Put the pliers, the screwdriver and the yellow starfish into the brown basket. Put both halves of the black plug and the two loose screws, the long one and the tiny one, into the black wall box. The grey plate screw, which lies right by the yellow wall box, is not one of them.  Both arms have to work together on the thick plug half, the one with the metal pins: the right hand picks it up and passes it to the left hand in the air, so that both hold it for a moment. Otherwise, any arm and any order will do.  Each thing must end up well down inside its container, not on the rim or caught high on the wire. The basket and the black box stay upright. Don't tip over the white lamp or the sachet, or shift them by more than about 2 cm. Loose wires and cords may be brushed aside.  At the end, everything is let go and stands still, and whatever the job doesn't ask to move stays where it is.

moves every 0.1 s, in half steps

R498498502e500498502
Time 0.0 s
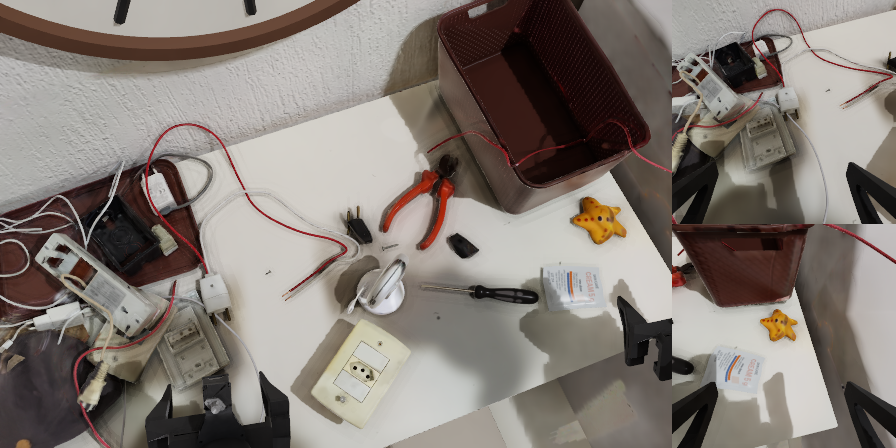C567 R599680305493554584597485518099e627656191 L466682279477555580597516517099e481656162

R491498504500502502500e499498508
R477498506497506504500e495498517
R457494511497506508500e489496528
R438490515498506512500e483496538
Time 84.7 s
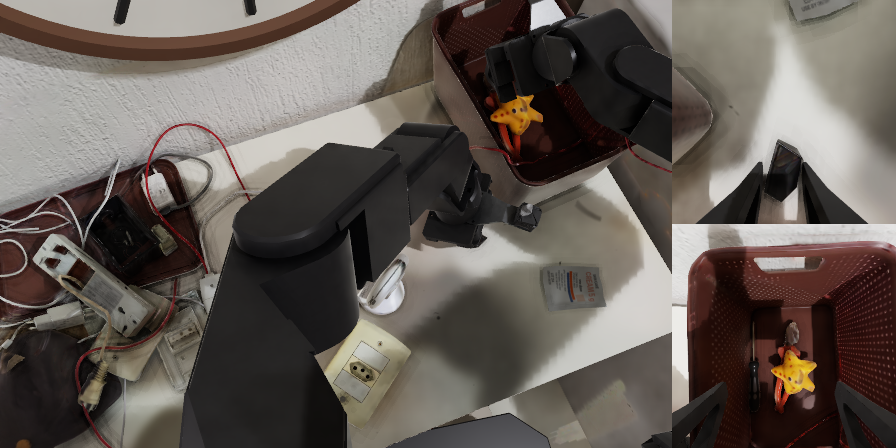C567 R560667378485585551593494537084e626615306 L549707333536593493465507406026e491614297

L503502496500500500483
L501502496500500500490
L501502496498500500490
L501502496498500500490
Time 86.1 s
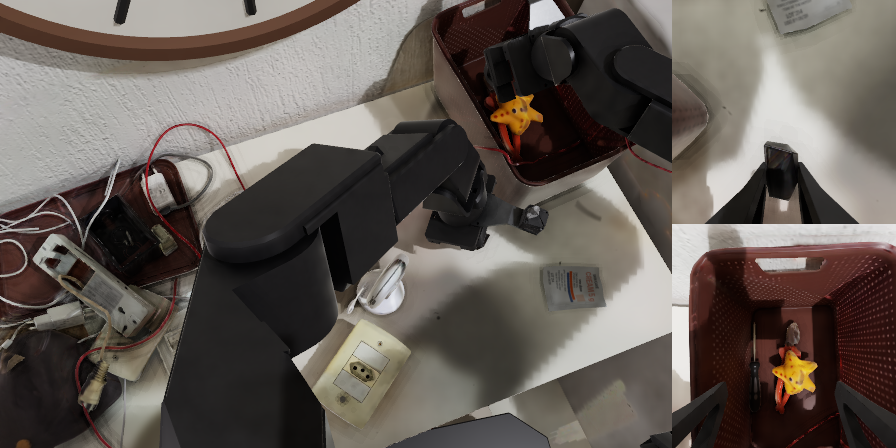C567 R559667378485585551593494537084e626615306 L548701330533594491465504406023e485614296

L488438520504498493490
L495458527505498495490
L493472523
L494474521
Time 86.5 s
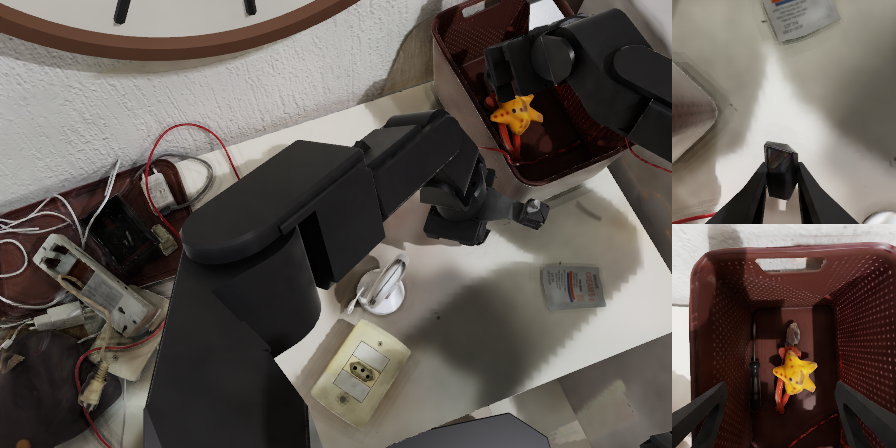C567 R559667378485585551593494537084e626615306 L547698330534594492465505407023e481614296

L494474521
L494474521
L490480518
L490490510
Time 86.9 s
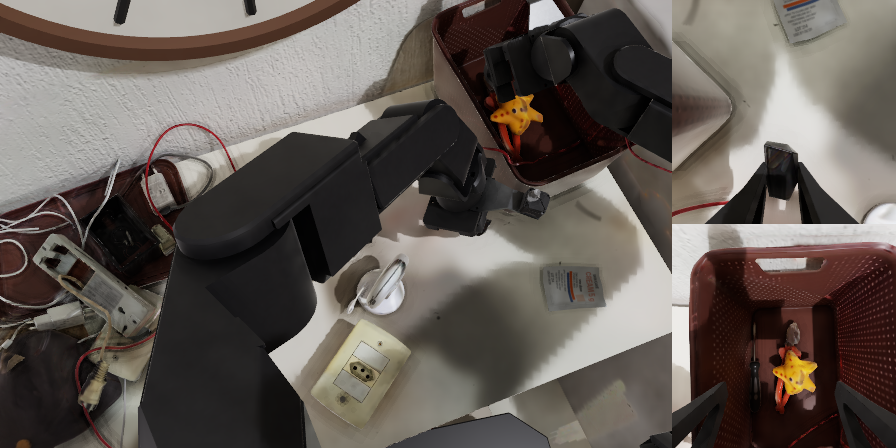C567 R559667378485585551593494537084e626615306 L547695332535593493466506406023e480612297

L495498503
hold
hold
hold
R490496490500500500460 L473486501498492500490
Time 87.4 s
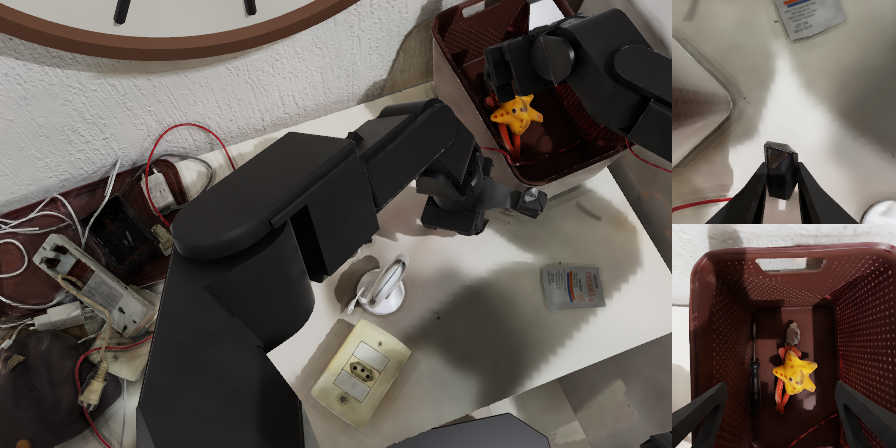C567 R559666378486585551593494536077e626615306 L546694332535593493467506406023e478612296

R480492480498498500460 L445476501496484501490
R471492474498494502464 L432478503498482502490
R465494471498494502485 L436486496498482502490
R460498466496494499500 L445482489496484499490
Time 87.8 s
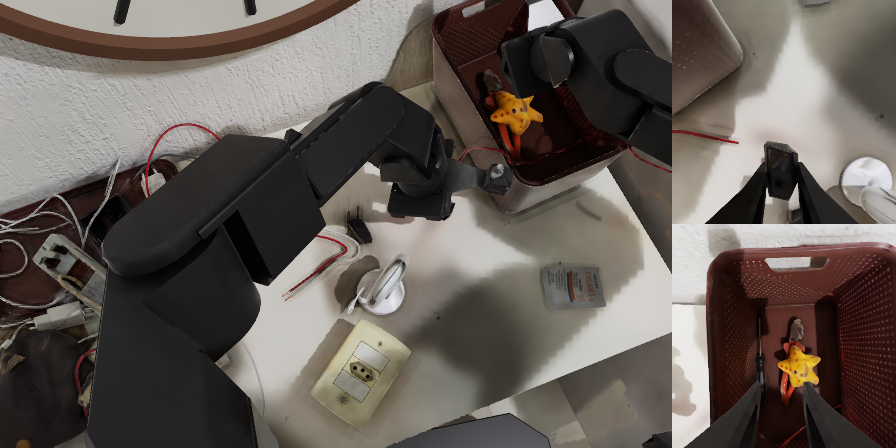C567 R558664374486585551593494536033e626615306 L533688335534594497479504402023e465612293

R455500461496492501500 L442486485494482499490
R461502470498494502500 L456500483496488499490
R456504467496492501500 L454502483496488499490
R449508459494492501500 L449498482494484501490
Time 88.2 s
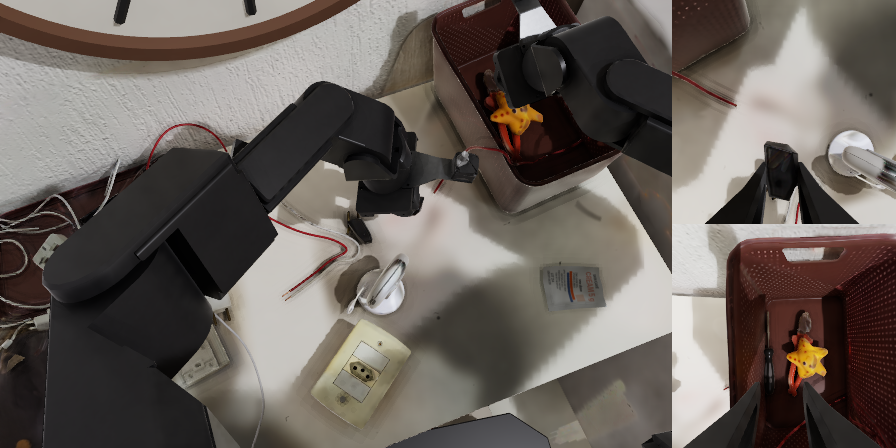C567 R555663370486586549592493538033e625615306 L522684335534594499490502401023e455613289

R441506456493490503500 L432496483494482501490
R448508463495490503500 L448504486496486501490
R452510464496492501500 L454504485496488501490
R451512460494492501500 L453502481494486499490
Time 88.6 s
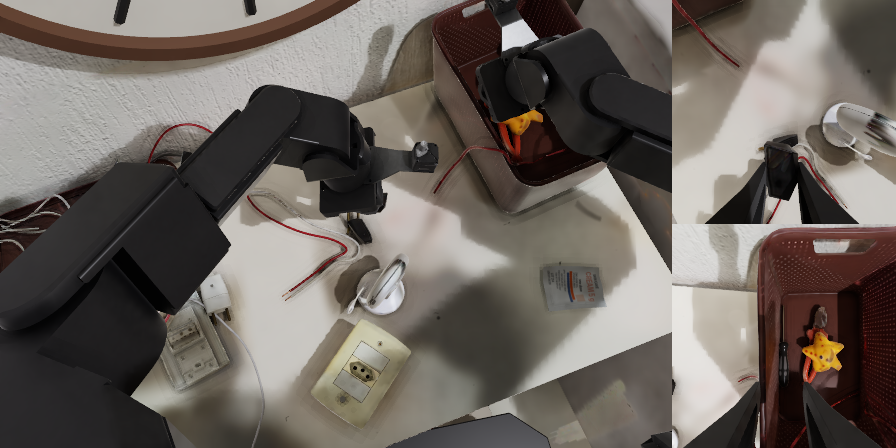C567 R549664365485587547591494540033e622616307 L511682335533594501501500400023e446612284

R441512456493490503500 L430502482496482501490e452512456
R454510464494492501500 L444508483495486503490e466512465
R456512465494494501500 L455510481494486499490
R452512464494494501500 L451506482494486499490
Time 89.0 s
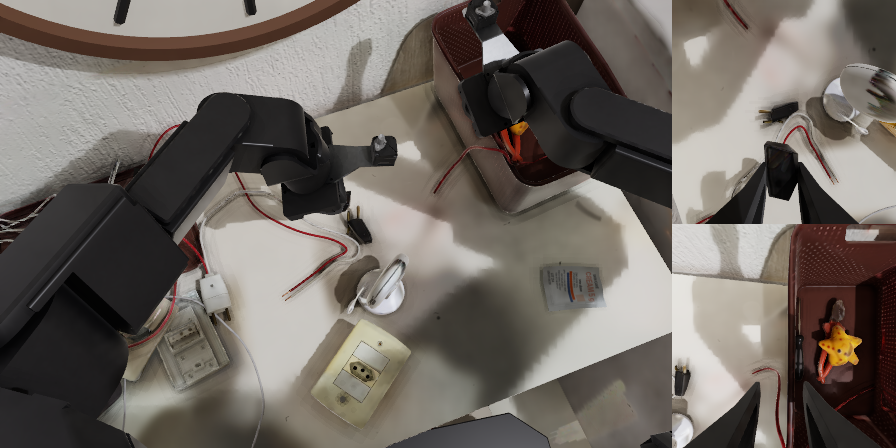C567 R544665360485589543590495542033e619618307 L499680334532595503512499401023e438612278

R441514456494490501500 L428506484495482503490
R452514462496490501500 L442510486495486503490
R456516463493492503500 L452510483494488501490
R456518463492494500500 L449510482494486501490
